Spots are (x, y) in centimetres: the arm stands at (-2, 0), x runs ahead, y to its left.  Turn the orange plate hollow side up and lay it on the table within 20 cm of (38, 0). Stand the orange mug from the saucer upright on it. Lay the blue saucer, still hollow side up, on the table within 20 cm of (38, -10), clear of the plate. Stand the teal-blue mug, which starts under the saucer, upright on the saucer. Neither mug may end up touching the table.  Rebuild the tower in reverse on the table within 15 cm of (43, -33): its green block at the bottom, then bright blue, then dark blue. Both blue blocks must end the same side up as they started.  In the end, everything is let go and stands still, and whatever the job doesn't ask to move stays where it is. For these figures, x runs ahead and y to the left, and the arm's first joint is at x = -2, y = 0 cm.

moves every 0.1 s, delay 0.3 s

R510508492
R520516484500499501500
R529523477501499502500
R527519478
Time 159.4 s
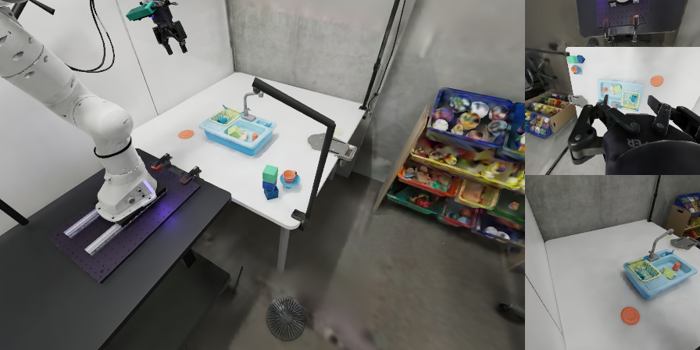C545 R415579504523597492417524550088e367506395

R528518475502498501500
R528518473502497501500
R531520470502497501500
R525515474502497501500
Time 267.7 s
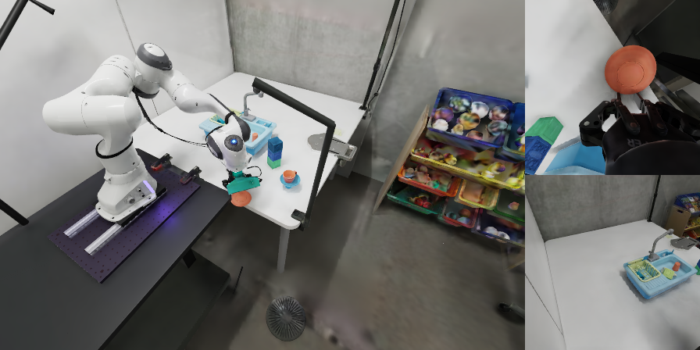C545 R471708435494597522405501469038e389587483

R502500499
hold
hold
hold
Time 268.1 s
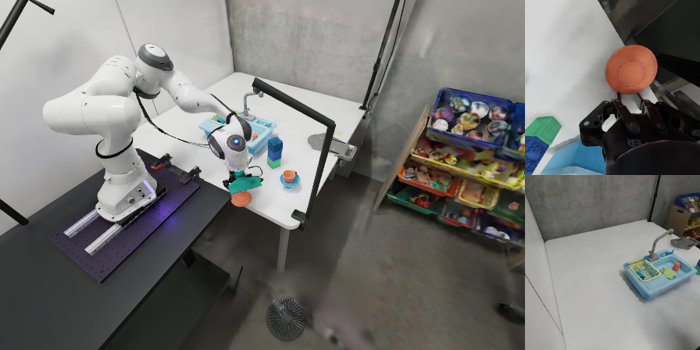C545 R472708435492597522406500467038e390587483

hold
hold
hold
hold
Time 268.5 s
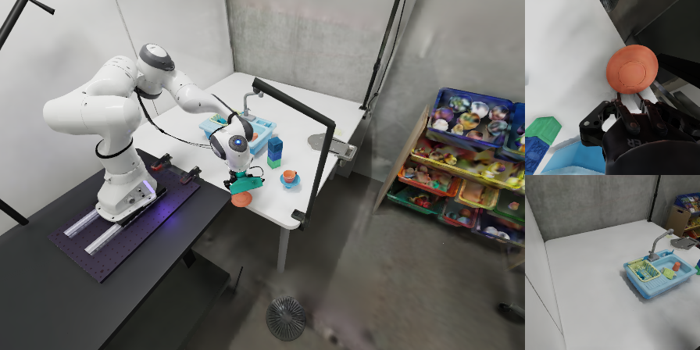C545 R472708434491597522406499466038e392587483

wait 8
R498486502502502500500
R498473503504504501500
R498468501508511503500
R498467501512518505500
R497471499514524508500
R498474496514526510500
R501476494513528512500e540473488
R503477494512528512500e540475486
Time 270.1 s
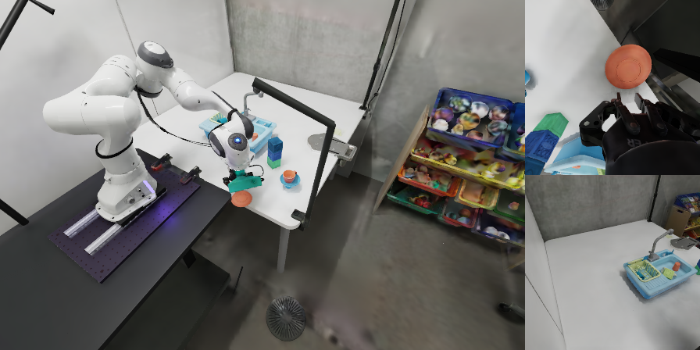C545 R472702434491596527404498473038e393585483

R504479494510528513500
R504481494509528514500
R504482494507527514500
R505482494507527515500
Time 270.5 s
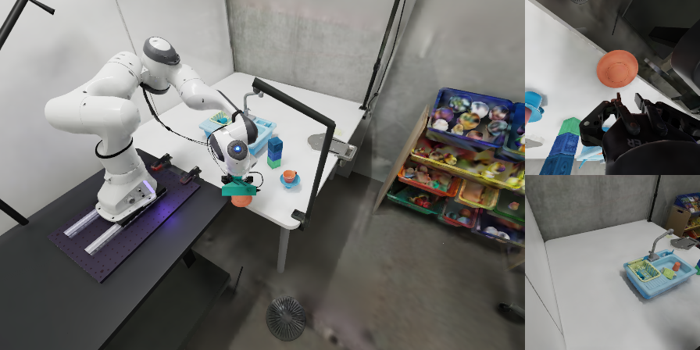C545 R471697430488592538401489497038e402581480

R506483494506527515500
R508483493506527515500
R509483492506527515500
R510483492506527515500
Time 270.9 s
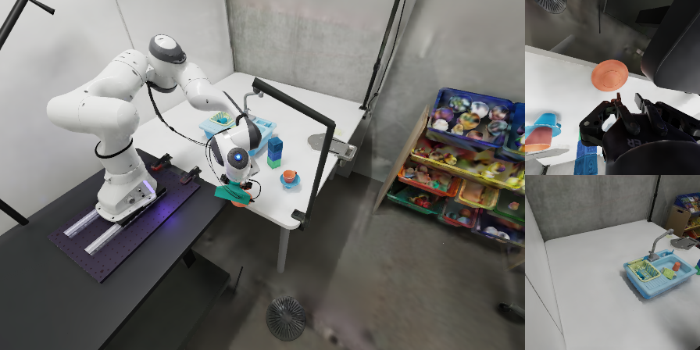C545 R470694427486588545406475521038e410578477

R510483491506526516500
R510483490506526516500
R511486489506526516500
R512490488507526517500
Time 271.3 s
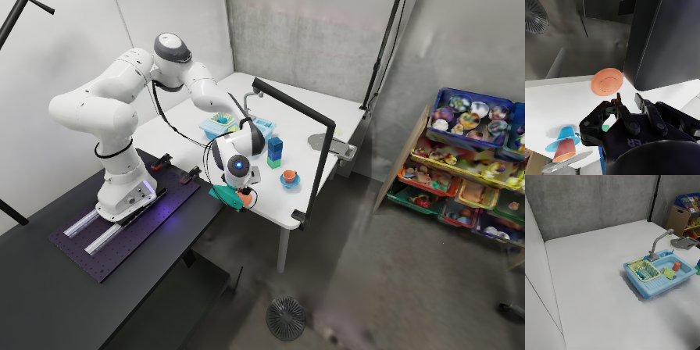C545 R470692423485585551419461543038e417576473

R514497487508525517500
R515503487510524518500
R516510486512521519500
R516515484514519520500
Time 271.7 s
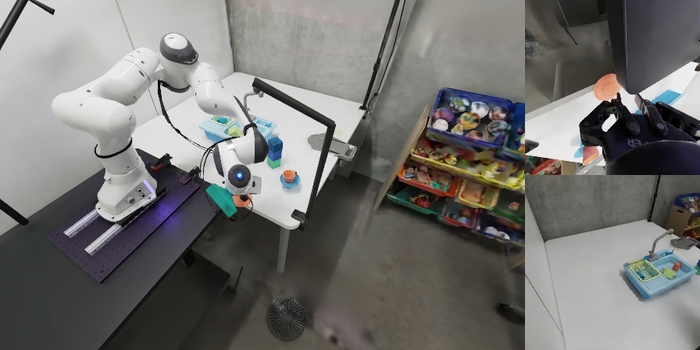C545 R470690418485581557439447559038e426575467

R516518482517514521500
R515520480518509521500
R513517484515505516500
R511518486514500515500e535526442
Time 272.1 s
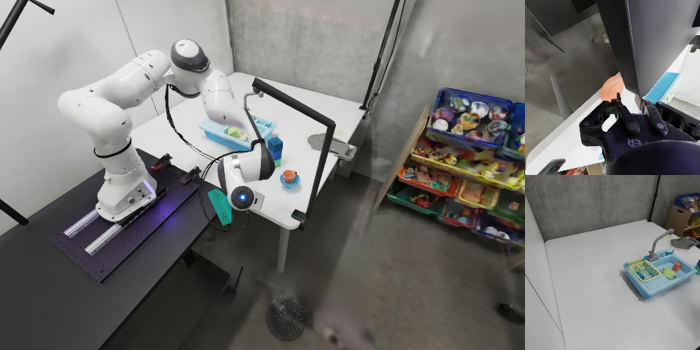C545 R473692414485572568462432563038e438577456

R508516490512496514500e528524446
R508515494512494513500
R508511495510495511500
R506510496507497508500
